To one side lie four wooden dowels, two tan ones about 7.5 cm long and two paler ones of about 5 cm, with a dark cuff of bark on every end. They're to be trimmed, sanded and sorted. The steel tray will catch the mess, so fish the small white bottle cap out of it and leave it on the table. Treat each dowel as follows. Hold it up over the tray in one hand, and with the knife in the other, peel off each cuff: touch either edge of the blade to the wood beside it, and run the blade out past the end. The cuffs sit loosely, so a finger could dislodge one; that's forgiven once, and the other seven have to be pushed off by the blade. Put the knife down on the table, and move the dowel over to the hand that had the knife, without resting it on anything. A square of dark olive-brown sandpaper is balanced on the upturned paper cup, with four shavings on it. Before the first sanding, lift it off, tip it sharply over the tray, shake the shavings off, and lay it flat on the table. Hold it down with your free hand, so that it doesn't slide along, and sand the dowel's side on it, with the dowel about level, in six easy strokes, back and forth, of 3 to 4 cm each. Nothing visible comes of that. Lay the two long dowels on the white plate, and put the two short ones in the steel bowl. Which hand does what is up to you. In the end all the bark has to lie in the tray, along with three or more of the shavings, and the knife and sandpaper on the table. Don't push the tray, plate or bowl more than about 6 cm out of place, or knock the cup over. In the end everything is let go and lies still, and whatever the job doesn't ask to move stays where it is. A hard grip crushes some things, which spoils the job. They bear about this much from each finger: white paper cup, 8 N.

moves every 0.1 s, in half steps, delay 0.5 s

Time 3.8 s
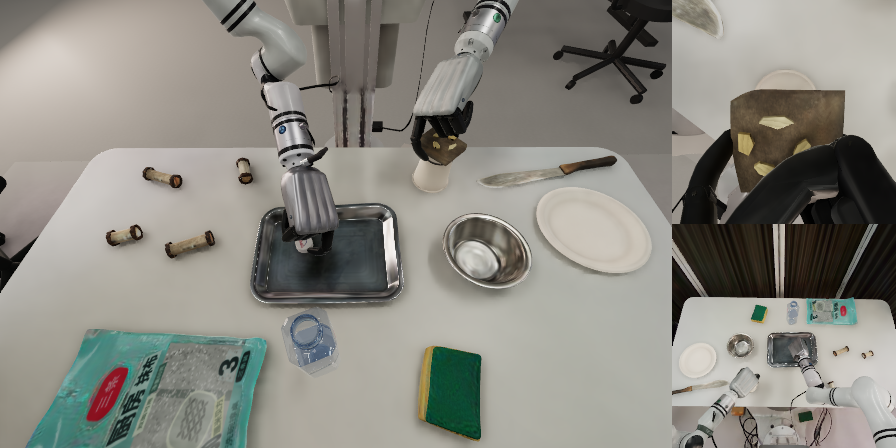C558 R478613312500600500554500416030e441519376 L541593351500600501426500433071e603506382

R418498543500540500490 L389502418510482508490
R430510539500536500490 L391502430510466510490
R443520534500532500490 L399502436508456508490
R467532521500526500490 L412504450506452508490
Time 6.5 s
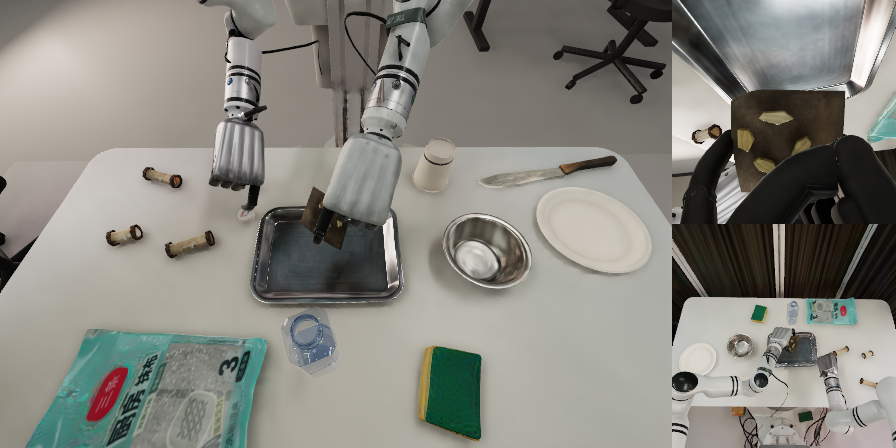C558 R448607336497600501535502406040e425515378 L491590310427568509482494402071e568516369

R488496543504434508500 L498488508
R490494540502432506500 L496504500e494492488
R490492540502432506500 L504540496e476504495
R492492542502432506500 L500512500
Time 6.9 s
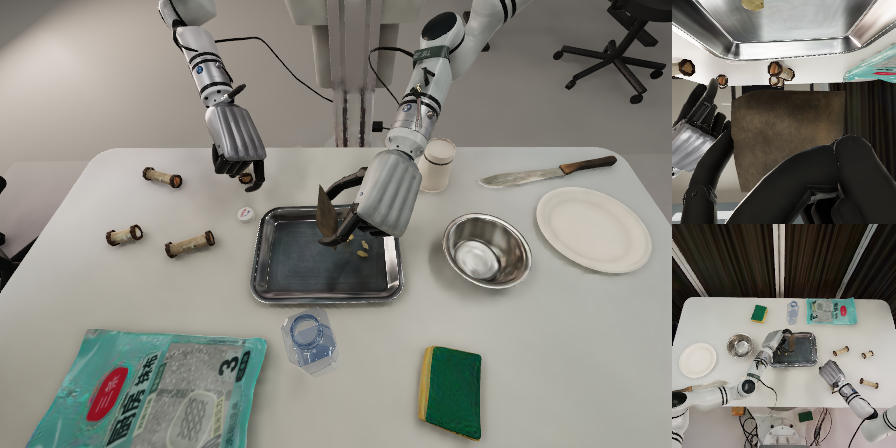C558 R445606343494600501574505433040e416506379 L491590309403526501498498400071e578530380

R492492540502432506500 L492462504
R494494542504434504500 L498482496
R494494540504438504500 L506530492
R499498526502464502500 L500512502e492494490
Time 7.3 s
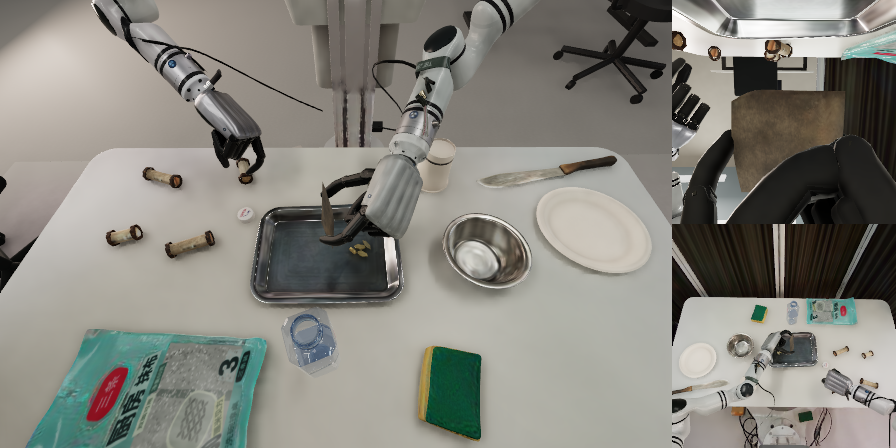C558 R443605352490599500596510474040e414501379 L492591310401516499501501400071e578534384

R502500512502488500500 L492466508e513470475
L498476494
L506516492
L502526512493514476490
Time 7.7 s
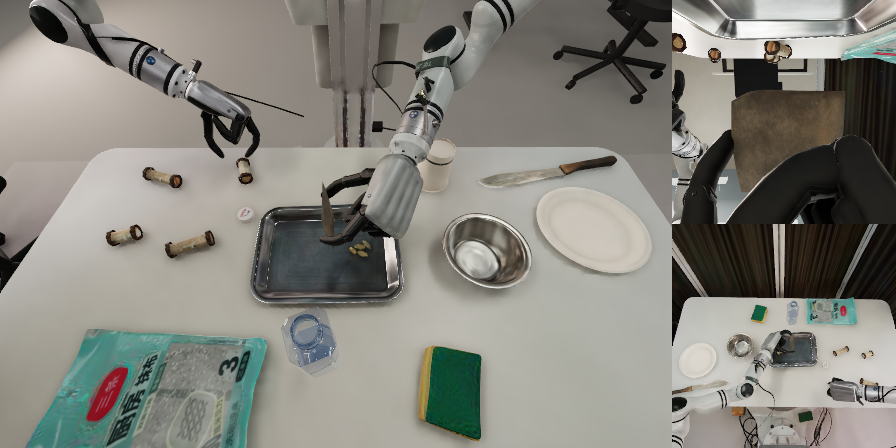C558 R440603359487599496597514520041e416501378 L492591310401517499501500400071e578533383

L499514526488528454490
L503498520484530449490
L507496516484528449490
L507498518484530449490
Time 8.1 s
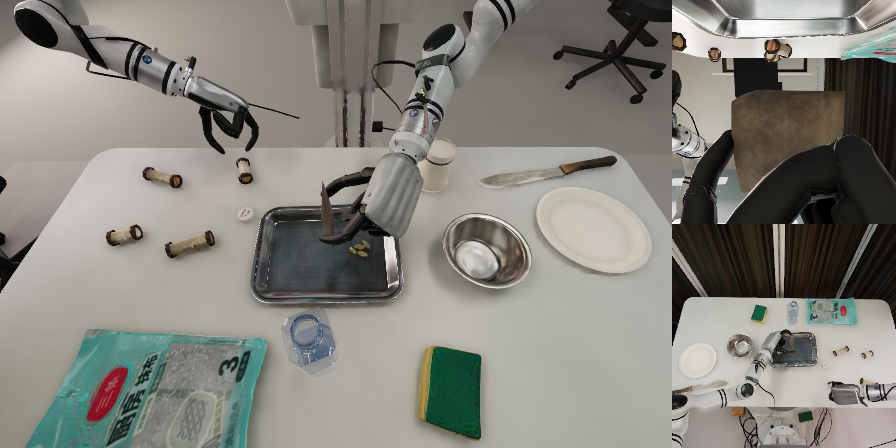C558 R440603361487599495594514530041e417502378 L492590310402517499501500400071e578531380

L505496518484530451490
L505496518482530449490
L503496518482530449490e436422463
L503496520482530447490e425424469
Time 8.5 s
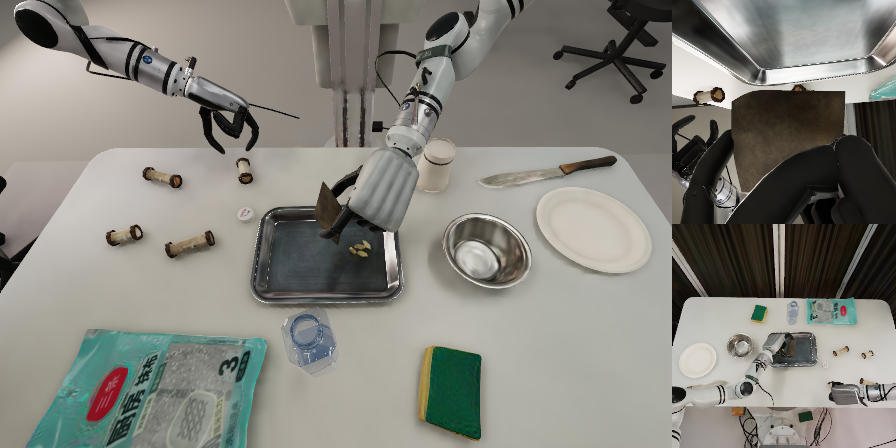C558 R440603362487599496594514530041e417502378 L492594315413548513481494402071e577524375

L501496518482530447490
L496496510491518470490
L494494502498504494490
L502498498
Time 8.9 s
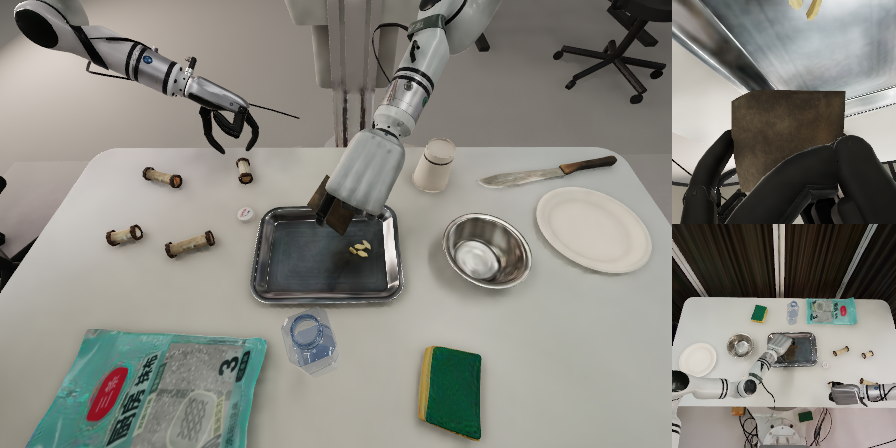C558 R440603362487599496594514530041e417502378 L494595319442578522458494410071e571510367

hold
hold
hold
L499510522494514494490
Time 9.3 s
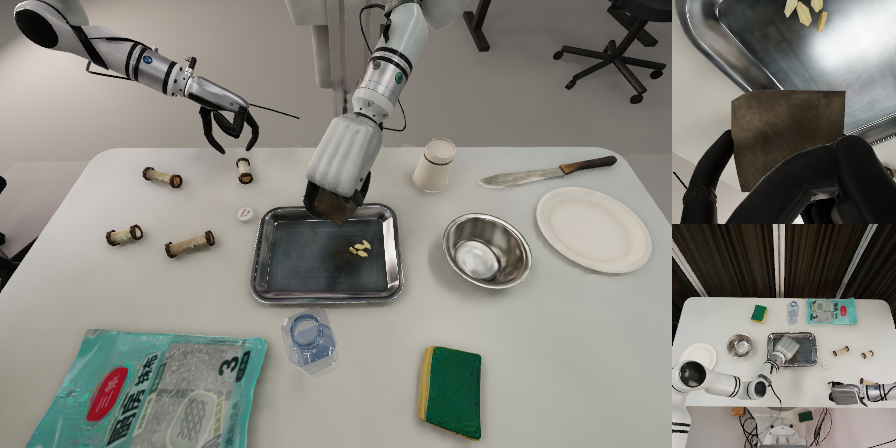C558 R440603362487599496594514530041e417502378 L494595323469593521443500418071e559499363

L500522542488528490490
L501536568483540487490
L501540574479546485490
L499544580479548485490
L499542580479548485490
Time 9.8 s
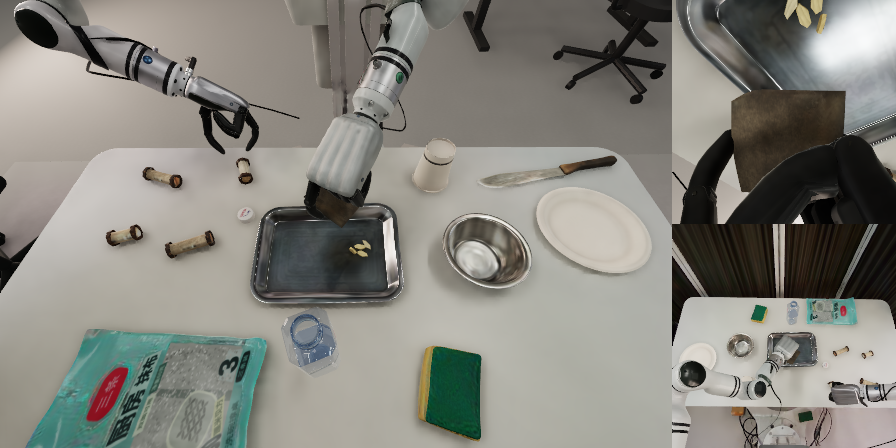C558 R440603362487599496594514530041e417502378 L494595323470593521442500419071e559500363

L499546566479546485490
L496550552481544487490
L499546526486532491490
L499538514490524492490
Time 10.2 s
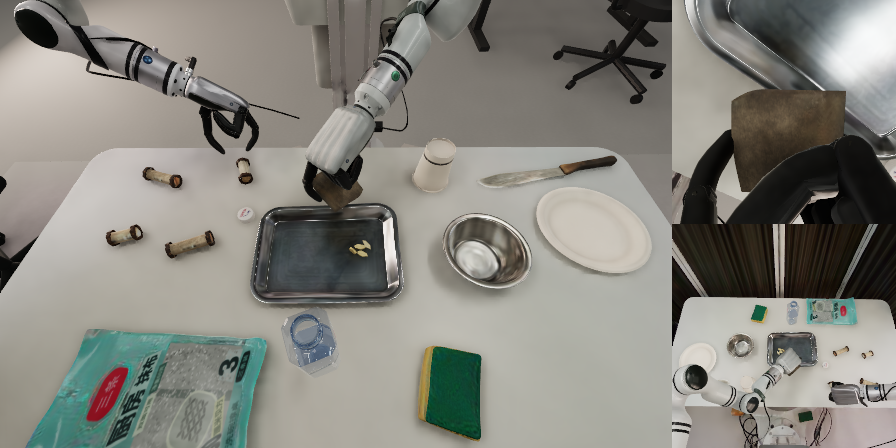C558 R440603362487599496594514530041e417502378 L495602335485598514421497439071e560505365

L500522504496512496522
L498510504500504498522
L500504500500500500511
L500502502500500500505
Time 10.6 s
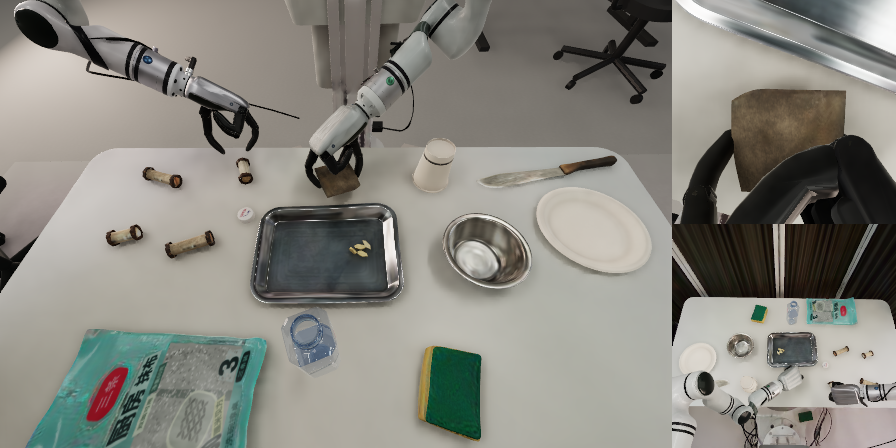C558 R440603362487599496594514530041e417502378 L495611347498600503406499466071e559512367

hold
hold
hold
hold
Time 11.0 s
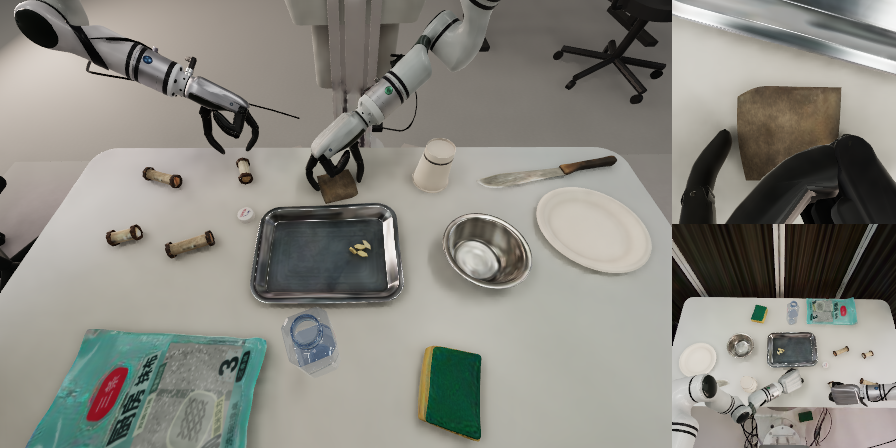C558 R440603362487599496594514530041e417502378 L494615348500600500404500473080e558515368

L504476500
L506454500500498500500
L536428497500488504500
L568416497502478506500
L594410496502472506494
L604402496502470506494
L614410499504466506492
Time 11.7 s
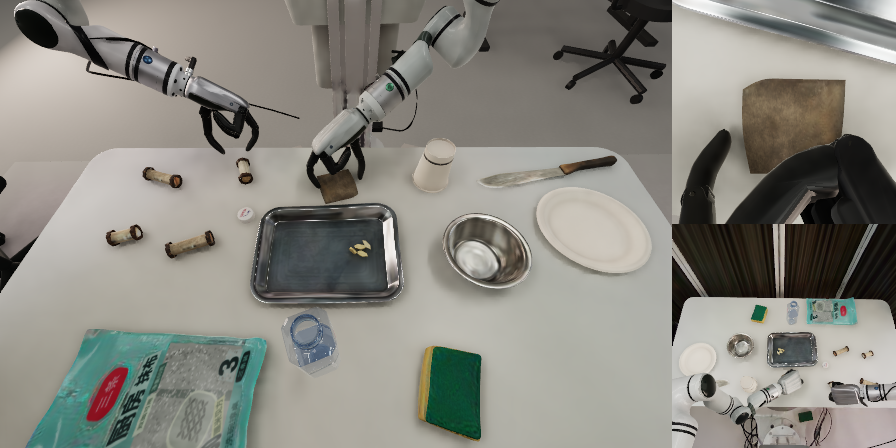C558 R440603362487599496594514530041e417502378 L495612349501600501404501473081e560512367

L618418499504464506494
L630454503504462506492
L638482504502460506495
L642512508504460506493
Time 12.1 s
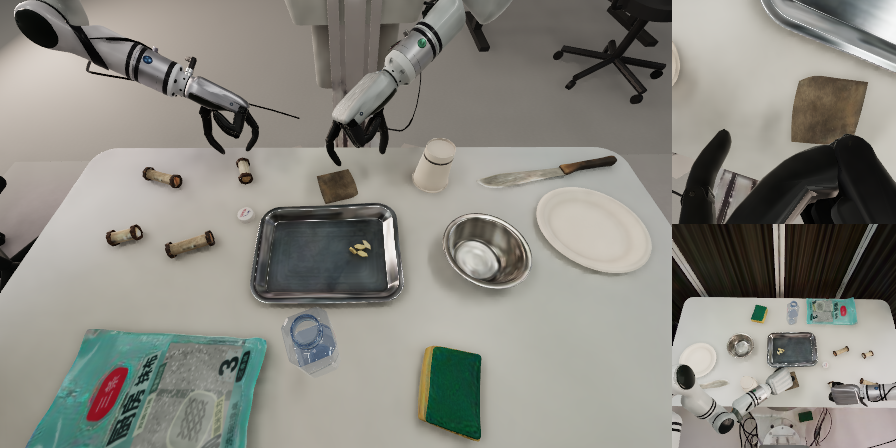C558 R440603362487599496594514530041e417502378 L508596350496600503408498460081e570502365

L639526510504460506495
L639534510504458504493
L637534510504456504495
L639534510504454504493
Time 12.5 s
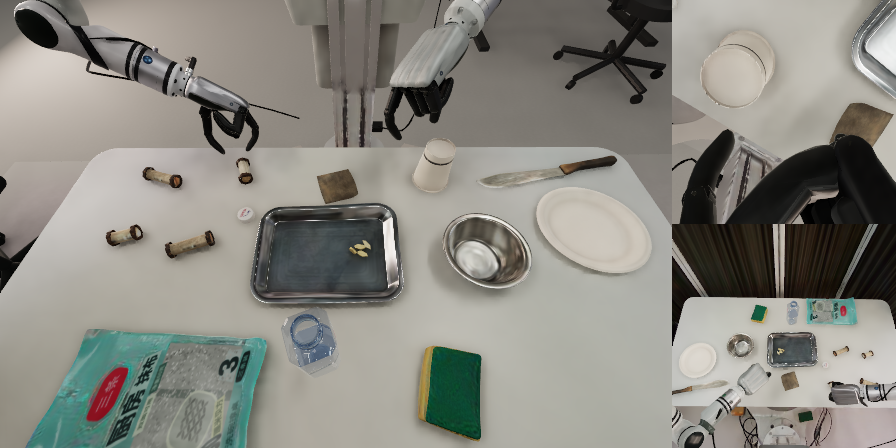C558 R440603362487599496594514530041e417502378 L533583351491599504421496438071e588493370

L639532510504452504495
L641534512504450504493
L641534512504448504495
L631532513504450504494
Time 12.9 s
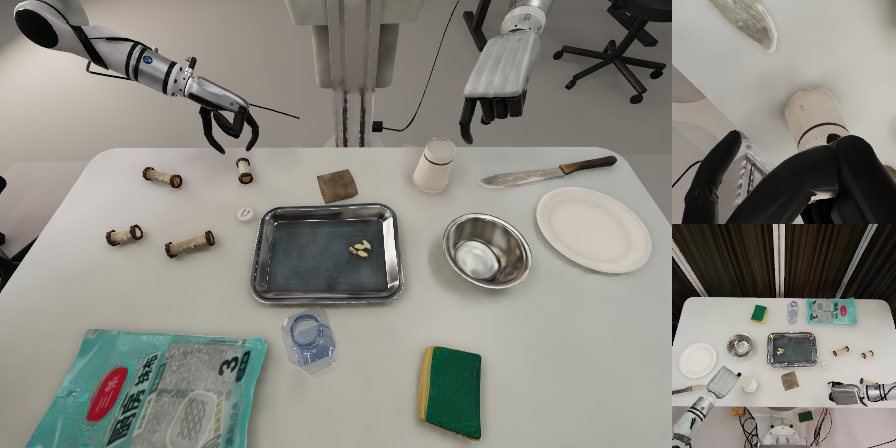C558 R440603362487599496594514530041e417502378 L561589354485599505443495418060e603496380

L621530511504454504500
L604526510504460504500
L590522508504466502500
L568516505502474502495
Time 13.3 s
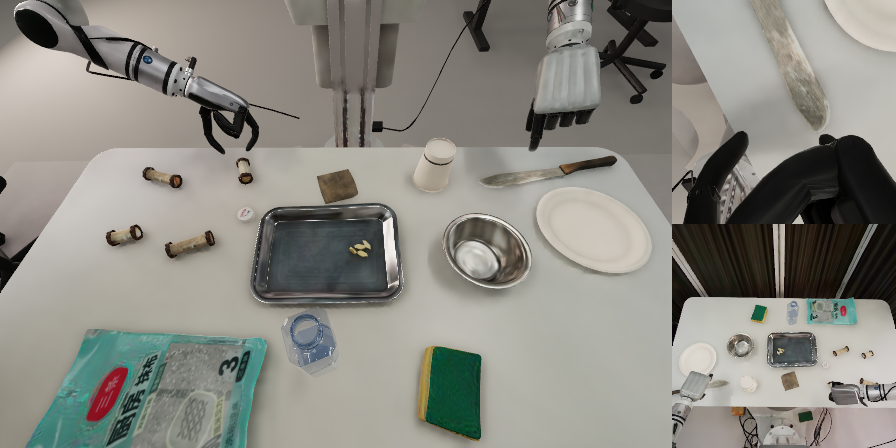C558 R440603362487599496594514530041e417502378 L588596356479598502475496403049e612499390

L556512504502478502495
L530506503502488500500
L510502502
hold
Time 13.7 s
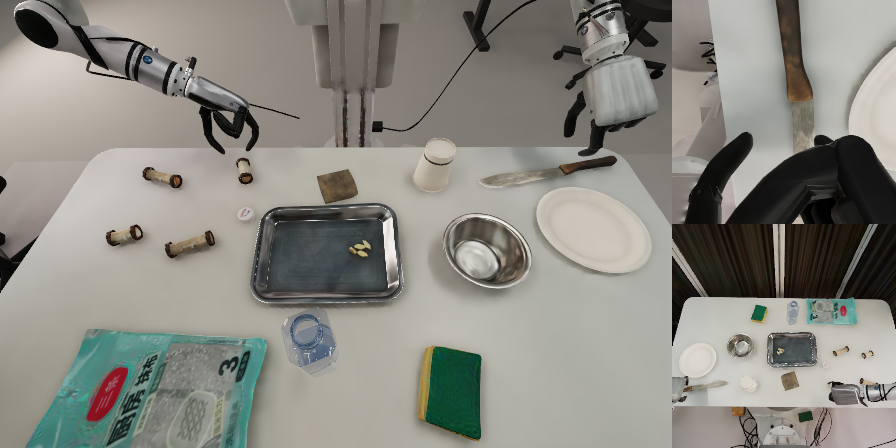C558 R440603362487599496594514530041e417502378 L611602358475597497507499400043e615500396

hold
hold
hold
R508514488 L488514488
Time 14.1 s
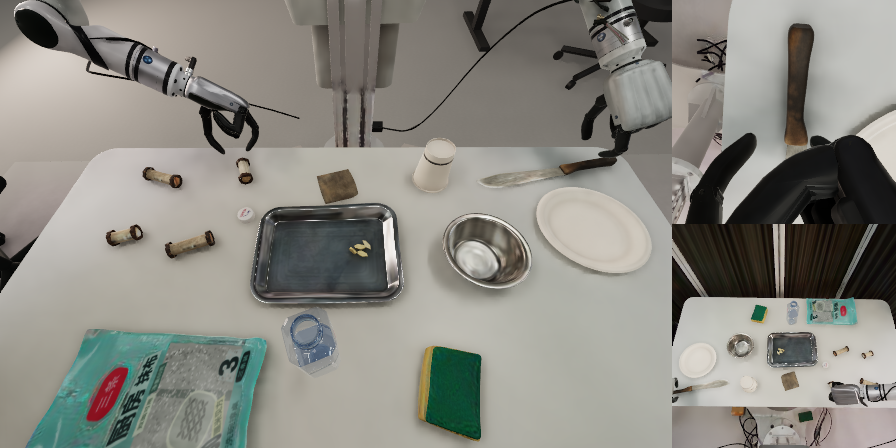C558 R440603362487599496594514530041e417503378 L620604359475597496519500402038e616500397

R515528475 L475528477
R513542479 L471544475
R508550488 L475556483
R502544498 L486550495500502502490
R500532502 L490538500500502502490
R498516502500500500460 L498520502500500500472
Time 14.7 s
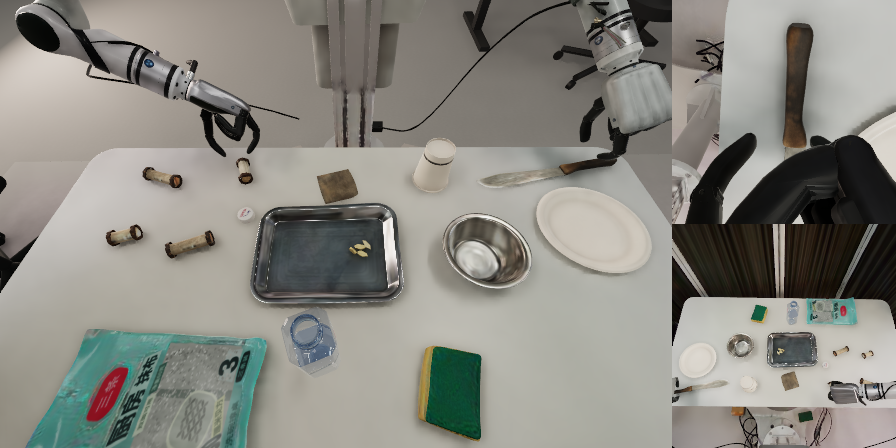C558 R441604360487599496594514531041e418505378 L619605358476597496520500402038e615502397

R498506502502500500460 L496508502502500502476
R498502500502502500481 L498504502502500502482
R500502502500500500485 L498504502502500502482
R500502502500500500485 L498504502502500502482
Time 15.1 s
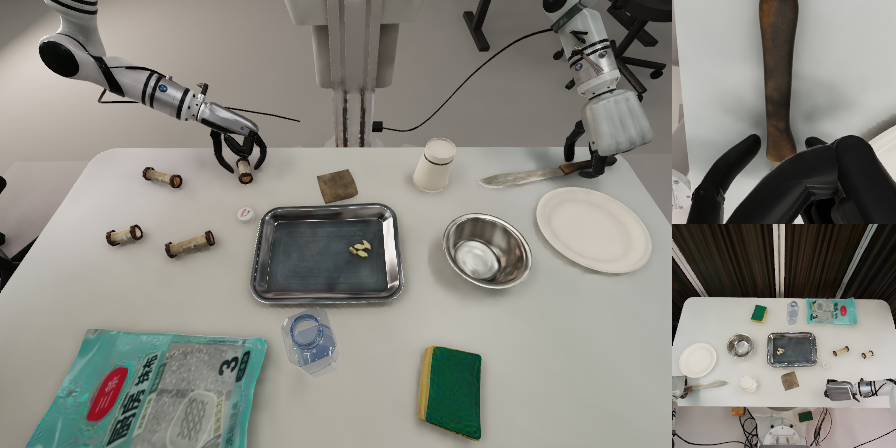C558 R443613357487599495594514531041e418513381 L616614355476597495519500402029e613510396

R498500502500502500485 L498504502
R498488502 L496480502
R498478500 L496456502500502500490
R507464486498504500490 L490416488494510496490
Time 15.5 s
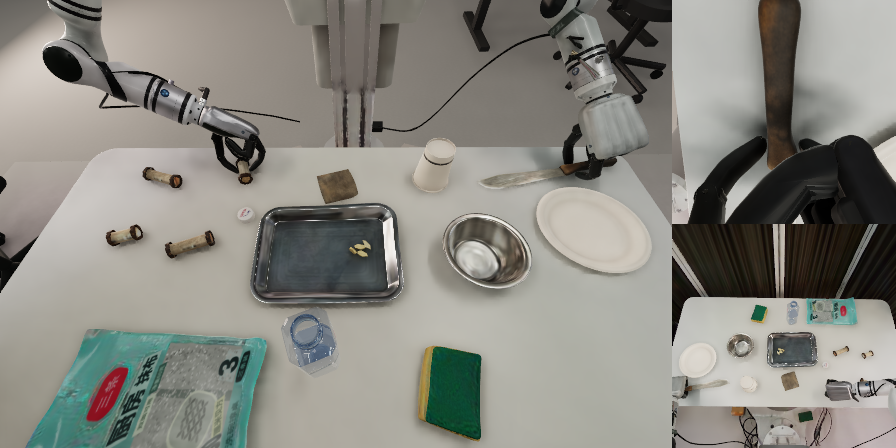C558 R443614357487599496594514531019e418515382 L616616354475597495519499402023e612511396

R515458479498510498490 L481388477490518494490
R531462463492518494490 L460376464488526496490
R540470454486526493490 L450374460488530494490
R544472450486530493490 L420406447486530495490
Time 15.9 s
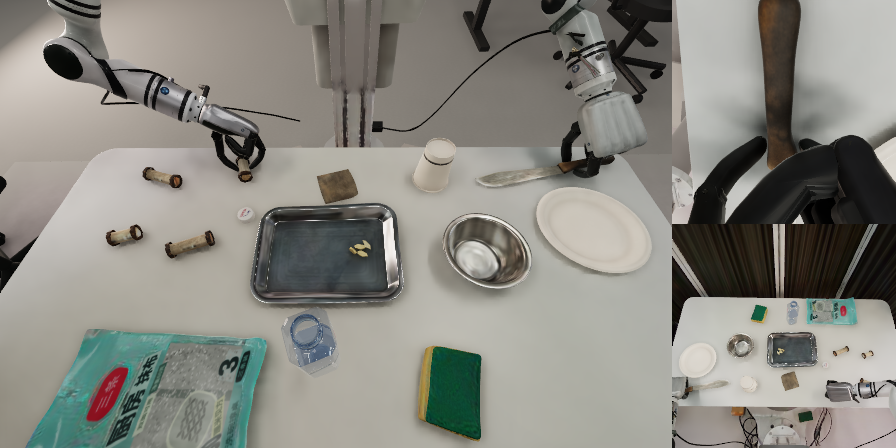C558 R443613358487599497594514530019e418513381 L614614356474596496519501402023e613508396

R544472450488530490490 L397438436486530495490
R544472448488530490490 L375472433488530498490
R544472450490530490490 L371490431488528500490
R546472448494532488490e498484498 L367498435488528500490
